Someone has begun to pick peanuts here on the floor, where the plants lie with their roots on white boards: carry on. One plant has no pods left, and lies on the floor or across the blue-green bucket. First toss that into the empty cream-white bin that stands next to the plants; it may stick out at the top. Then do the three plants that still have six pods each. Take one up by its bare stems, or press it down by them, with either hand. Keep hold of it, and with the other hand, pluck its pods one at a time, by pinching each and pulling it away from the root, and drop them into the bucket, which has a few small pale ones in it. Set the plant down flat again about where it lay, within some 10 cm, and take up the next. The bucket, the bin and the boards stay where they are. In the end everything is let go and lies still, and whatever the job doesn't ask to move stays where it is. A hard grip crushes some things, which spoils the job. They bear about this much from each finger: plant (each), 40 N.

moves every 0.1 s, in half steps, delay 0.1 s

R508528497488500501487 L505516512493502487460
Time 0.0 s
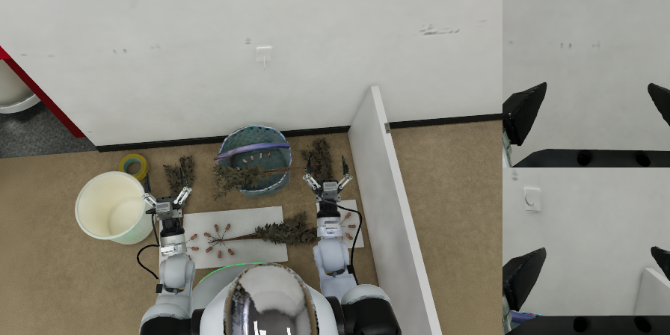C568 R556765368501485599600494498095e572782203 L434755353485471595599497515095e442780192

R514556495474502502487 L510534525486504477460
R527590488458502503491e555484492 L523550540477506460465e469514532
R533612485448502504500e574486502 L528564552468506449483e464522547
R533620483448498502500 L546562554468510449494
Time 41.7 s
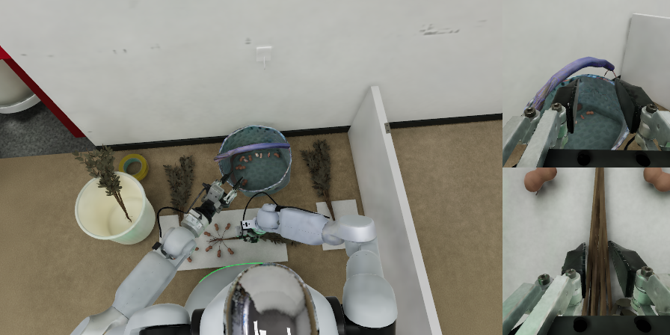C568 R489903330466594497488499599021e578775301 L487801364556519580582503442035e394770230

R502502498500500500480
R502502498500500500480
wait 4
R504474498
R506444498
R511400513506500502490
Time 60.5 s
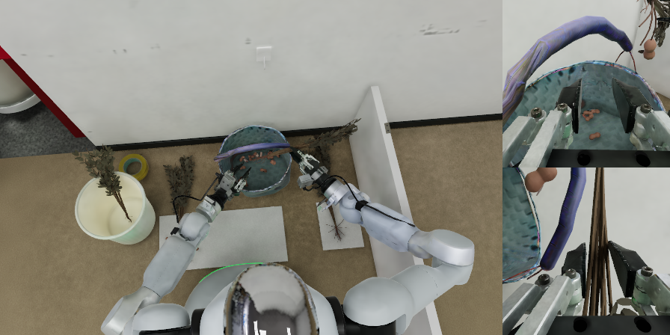C568 R533810392433502575513402514021e629750283 L495823381556520581582504443031e413785243

L585482487500502498505
L603480486
L596484500
L575490516
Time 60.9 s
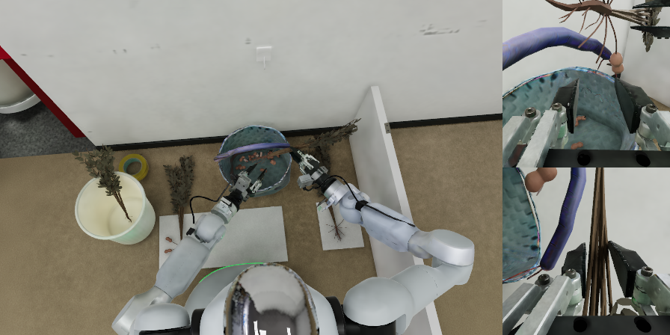C568 R533810392433502575513402514021e629750283 L510821379556520580581503442035e419788244

L544500532
L532506533
L512506523500498500465
L505502508500500500465
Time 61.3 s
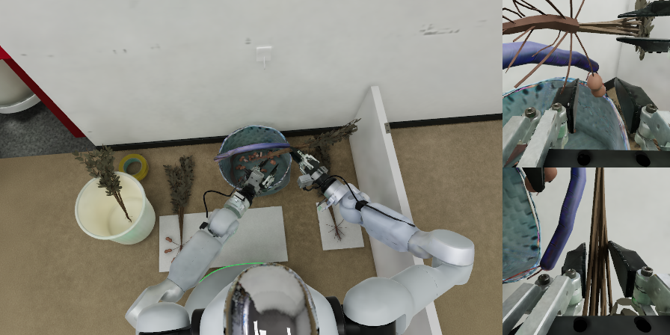C568 R533810392433502575513402514021e629750283 L519820384557519580581503442030e425790249

L500502502500500500476
L502500500500500500485
L502500500500500500485
L502500500500500500485
L506512500
L510520501
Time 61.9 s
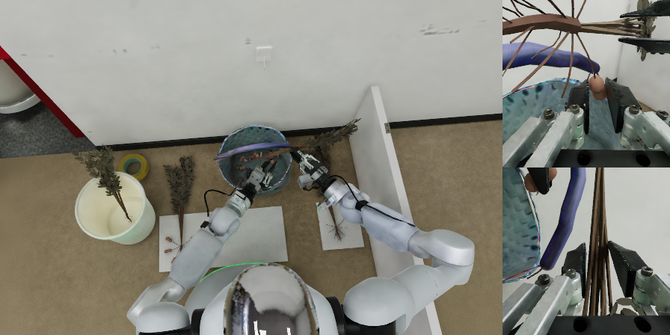C568 R533810392434502575513402514021e629750283 L519821385556519581582503442016e427790250

L512528501
L512528503
L464508497
L419490488e437480479
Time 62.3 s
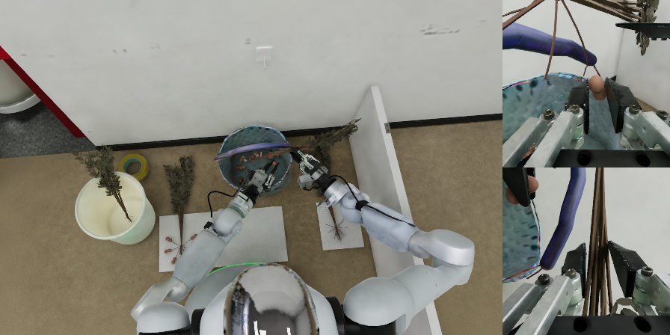C568 R533810392434502575513402514021e629750283 L521825384557519580581502441016e425790250

L381480487e416470467
L381476485
L407480487502500500488
L431486491502500500488
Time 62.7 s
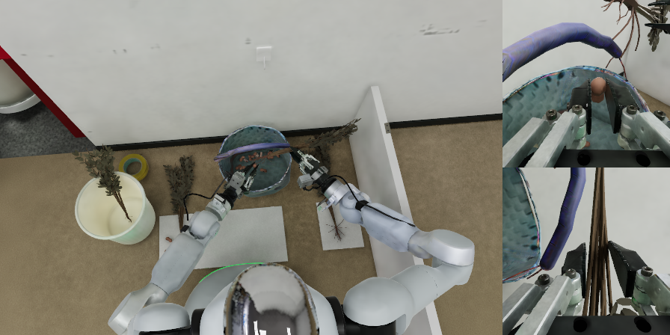C568 R533810392434502575513402514021e629750283 L498821382557519580581503442013e414785245

L468496494500500500518
L486504499500498500518
L498504498500500500515
L500504498500500500505
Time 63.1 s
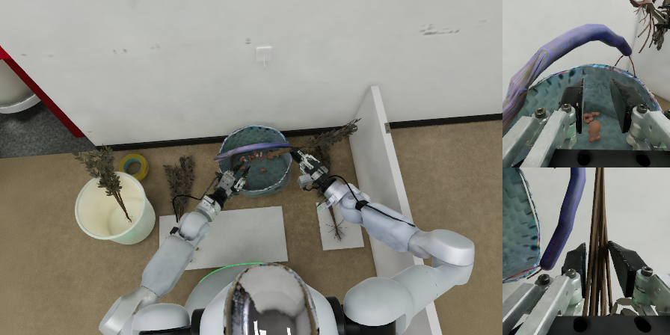C568 R533810392434502575513402514021e629750283 L494821381557518580581503442027e410783243

hold
hold
hold
hold
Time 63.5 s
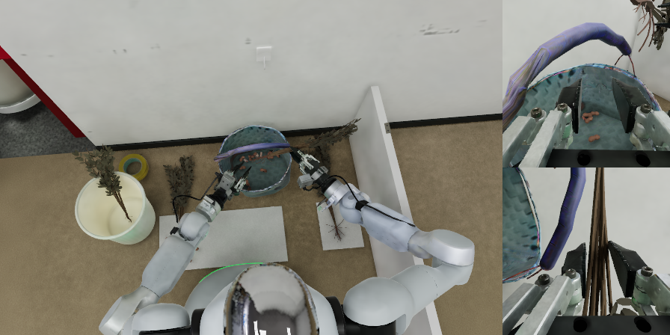C568 R533810392434502575513402514021e629750283 L494821381557518580581503442029e410783243

hold
R488504475494502500490 L480502478
R474508450488502499490 L461502459
R453514406480502500490 L429522436490494503540
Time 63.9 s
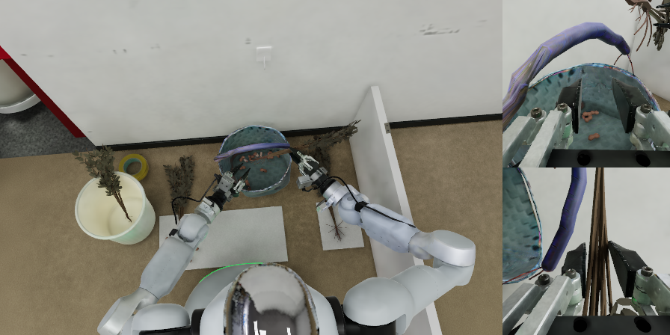C568 R531811389434504575512402516021e630749282 L492822379557518580581503442029e408782240

R443518381476502500490 L410536423482488505540
R436530367472498500490 L403562428469482510540
R440540371470498500490 L408582441461476511525
R449558380468496497490e505512468 L412582449461474511514
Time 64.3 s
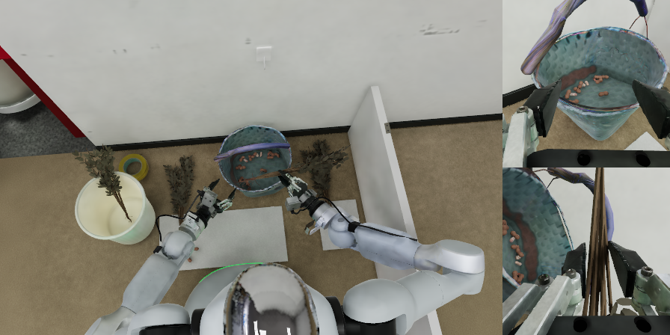C568 R521816368436518574512406532021e633748276 L474833365546535581587498451073e400775228

R453572382466492497490e500518472 L412584447461474511506
R464588395466492495490 L408580445461474511500
R465596403466490495490 L408576441463476511500
R465610415463492489490 L408574441465476511500e504494472
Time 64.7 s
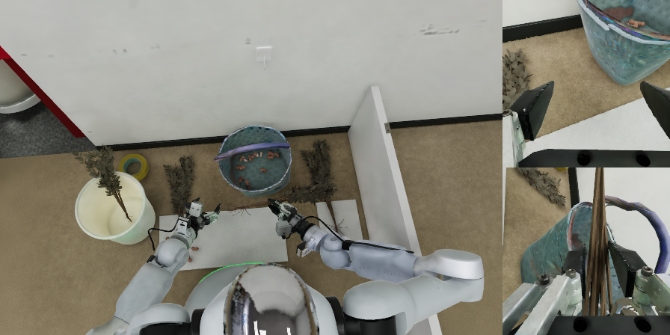C568 R511834343432538563506418556021e632752273 L453853352525564573596494473083e398772221

R463618429459494485490 L406578440463476509500e508500481
R454618450456500478490 L408580443463474507500
R450620468454504472490 L404580444463474511500
R437614487452506468490e408580543 L412578447463476509500
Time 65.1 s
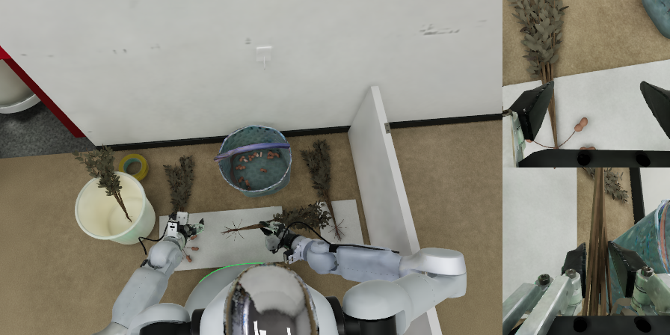C568 R503860330440567544494441581021e622762277 L434870339508583555600496492083e398772220

R436616501451510464490e381582555 L417572455465478507500e493504534
R437612513450510468490 L434552473475482506500e483496541
R443618514448508470490 L451536482483490507500
R469612518452506478490 L479518492492496503500
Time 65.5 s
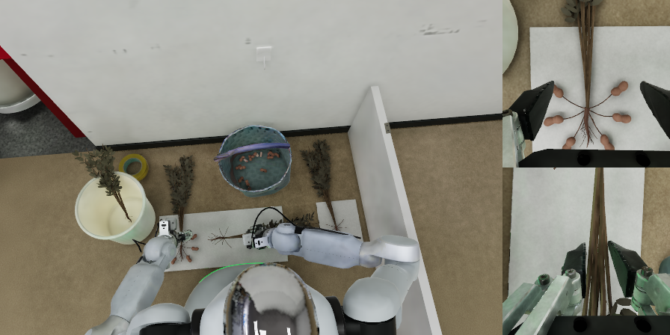C568 R490884327461591515488479597021e599774289 L421882331498592538600500505083e397772224

R485602517457502489490 L494504500e478484522
R509584517475502492490 L502498502e470478526
R515562515492504493490 L496496504
R510536501496502498522 L500496504
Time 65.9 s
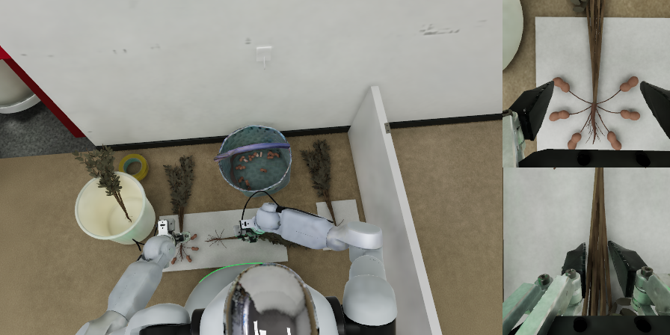C568 R488900330466594497489499599021e581778297 L420883331497593537600501506083e394770227

R504518496498500500522 L500496504e478482522
R504508496498500498518 Le476480522
R502504496498500498505 L496498502
R502504496
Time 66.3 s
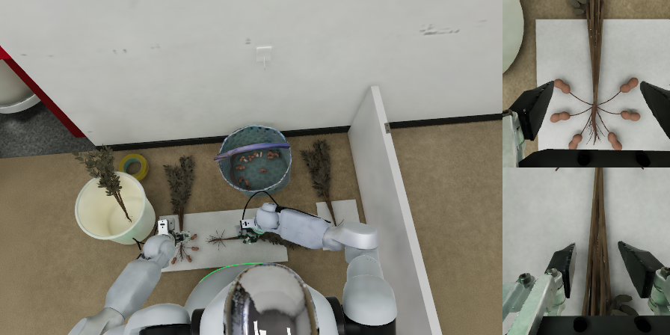C568 R488902329466594496489500599041e579779296 L420883331497593537600501505083e392768229

R504502498
R504502498
R504502498
hold
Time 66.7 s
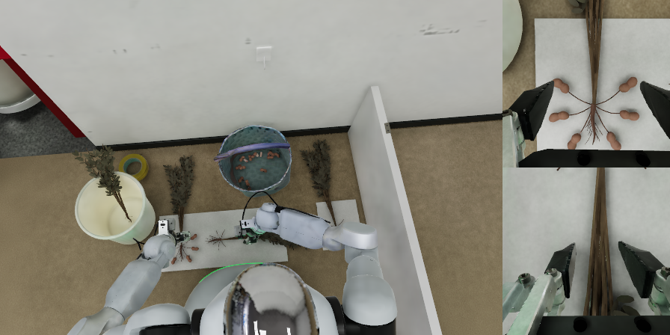C568 R488902329466594496489500599041e579779297 L420883331498593537600500505083e392768229

hold
hold
hold
R508472501 L498514522500500500460
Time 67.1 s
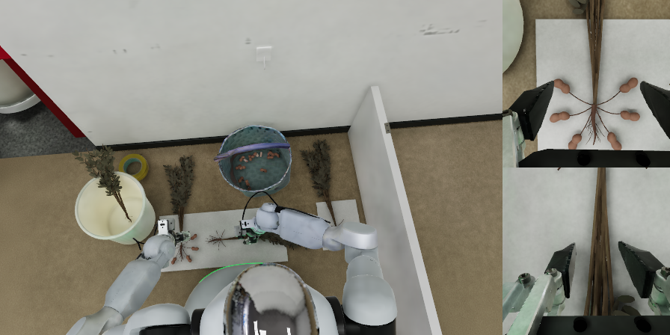C568 R488902329466594496489501599041e580778297 L420883331498593537600500506083e392768230

R512442503 L499528542500498500460
R513396519505508508495 L497554566498498500467
R512366531511514515495 L496574580498500498485e535534595
R516360551518528523500 L491574561500498500495e527522584
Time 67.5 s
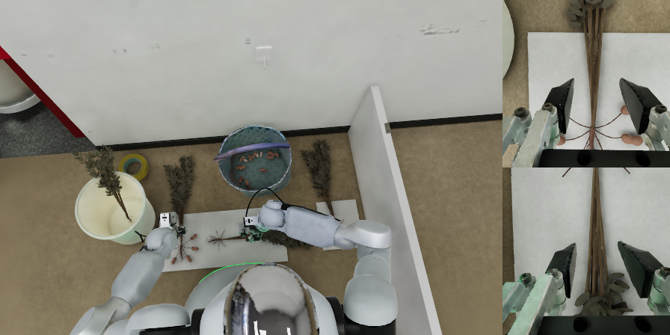C568 R493885332464593500495498600037e593774294 L421892343499593537600499506042e397773239

R513366563523538534500 L487566535
R520370558521540536500 L497552508
R520368552519540538500 L500534498
R516360545519540540500 L496518500500500500492
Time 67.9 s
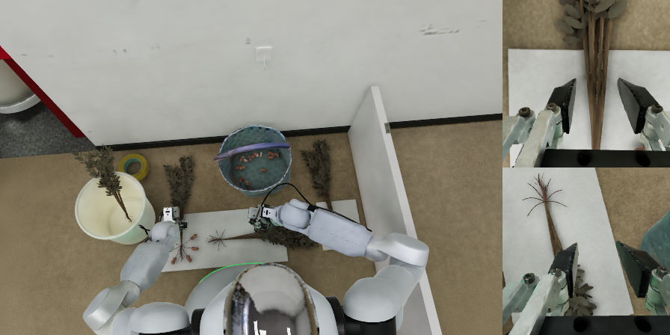C568 R496862344448582524522485597037e610771283 L420901347498593537600500507041e401777249

R519362538517538539500 L500512498498500500492e497496516
R523362534517536541500 L500508500498500500462e493492515
R529362534517536541500 L498502502500502502465
R540366533517532539500 L494502500500500502477
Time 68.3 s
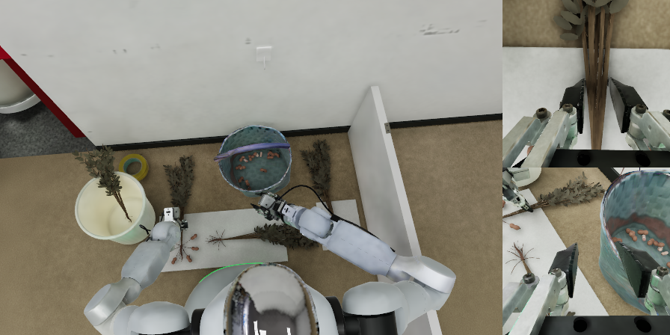C568 R501830355437557552555485582037e622767265 L420903348498593537600499506021e401776251

R542366531517530541500 L496502498500500500480
R552376532515528539500e525480432 L496502498500500500480
R554386528515526537500e519484437 L498502498500500500480
R544416522512520527500 Le491490511
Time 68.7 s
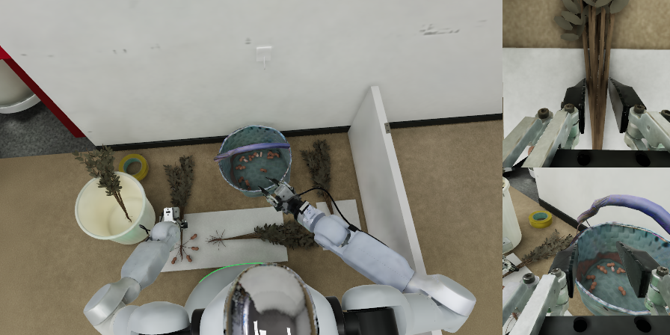C568 R509807361436534569571494570037e628764254 L420903348498593537600499506021e401776251

R531444512507512519500 Le489488513
R516472505503506510500
R506490502
hold
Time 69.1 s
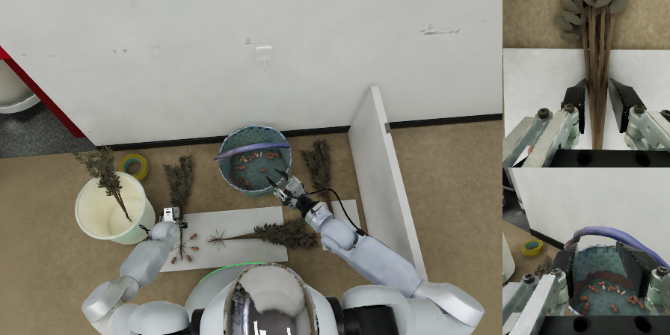C568 R514797363438524575577500564037e630761249 L419903348498593537600500506021e399775252

hold
hold
L502472498
L506442498
L523394510507496492490
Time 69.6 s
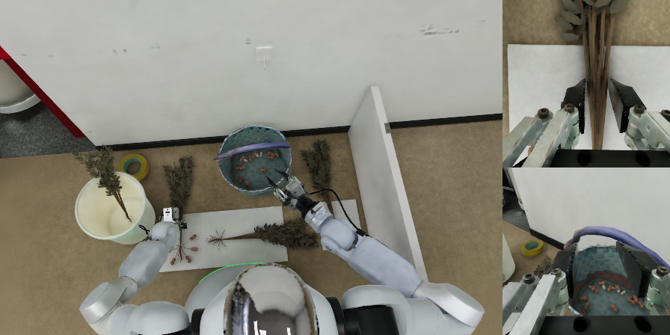C568 R514797363438524575577500564037e630761249 L419899346497593536600501507021e396772250

L541364517513492485490
L552356522525484468490
L560360525534476453490e451446432
L557368519534470451490e463452431
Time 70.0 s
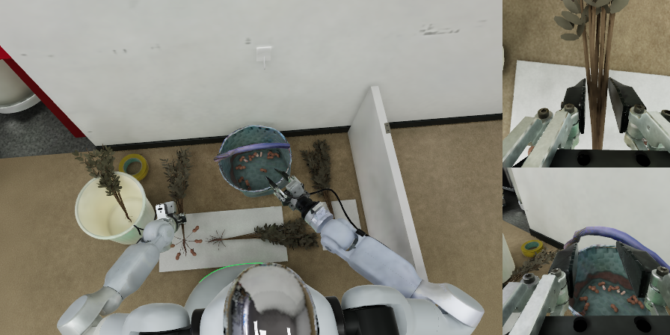C568 R514797363438524575577500564037e630762249 L426875350508588547597482516021e389765241

L557372519532470450490
L562374525532468450490
L558376531530466452490
L563380539526464450490
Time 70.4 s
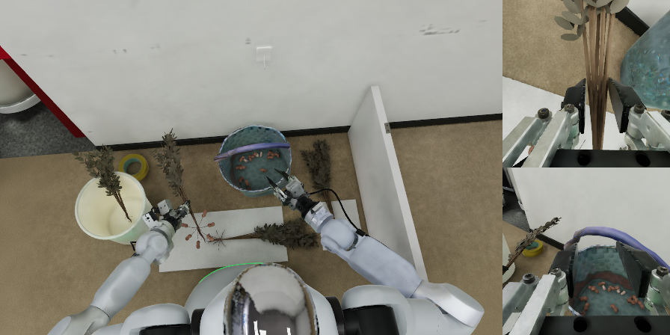C568 R514797363438524575577500564037e630762249 L436850356521568570579445529021e385760229

L565382545526462448490e548548456
L566384551526460448490e569568459
L564386553524460448490
L565396563524458450490
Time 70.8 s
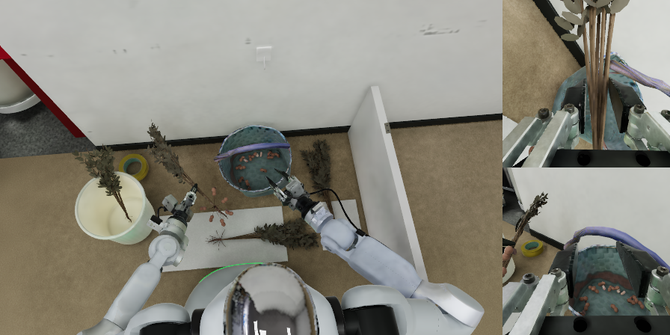C568 R514797363438524575577500564037e630762249 L447828365519546586544417535021e396769221

L567404571524458450490
L572426580524460452490
L571440586522460456490
L557464569515470467490
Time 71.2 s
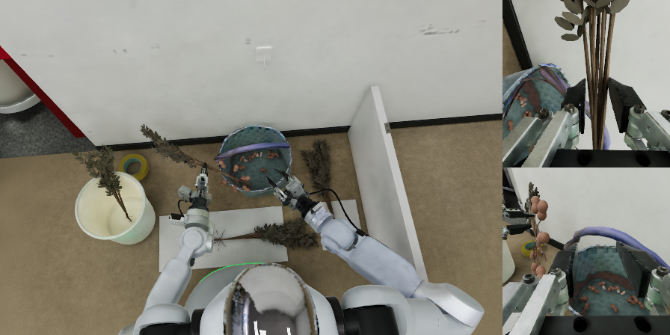C568 R514797363438524575577500564037e630762249 L458812379502528596504404527021e418786223

L544472552512480477490
L518486527507490489490
L513492511
L504494502
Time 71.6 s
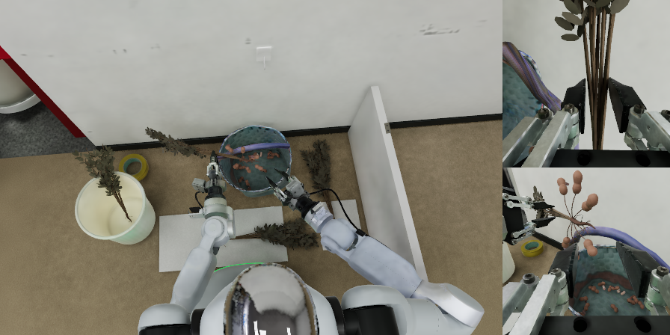C568 R514797363438524575577500564037e630762249 L465809387493522597488403521021e435793230

L504490502
L504490502
L504490502
L504494502
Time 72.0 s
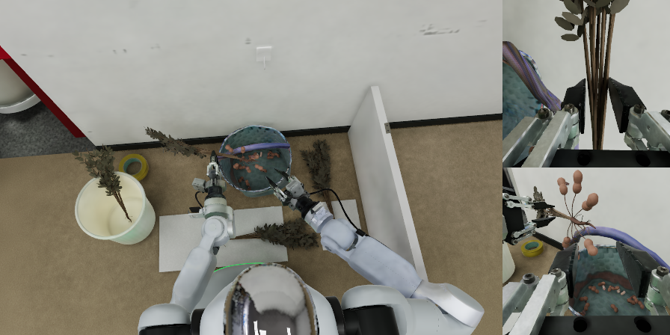C568 R514797363438524575577500564037e630762249 L465808388494521597487403520021e435793230

hold
hold
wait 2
R480482519
R461464535
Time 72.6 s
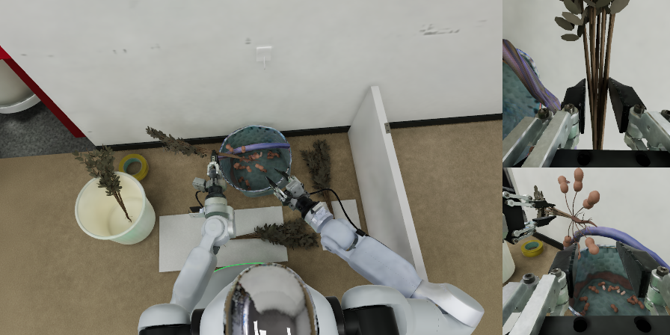C568 R514797364438524575577500564037e629763250 L465808388494521598487403520021e435793230

R446456552
R441464558
R452486554
R460502549
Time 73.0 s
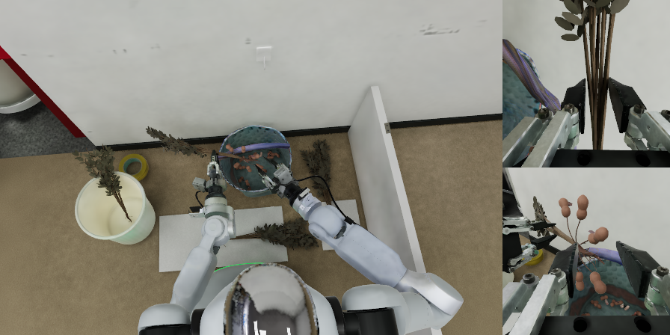C568 R504790373438524575577500564037e621770257 L465808388494521598487403520021e435793231

R480510527498498498463
R493506509498498498463
R500500502500500498475
R500504500500500500485
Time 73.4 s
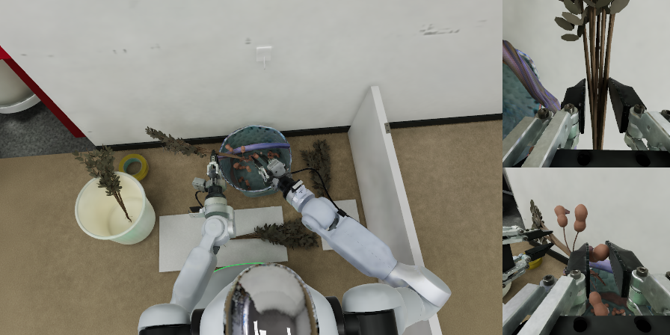C568 R500791378438524575577500564016e617774262 L465808388493521598487403520022e435793231

R500504500500500500485
R500504500500500500485
R510498499
R518490497
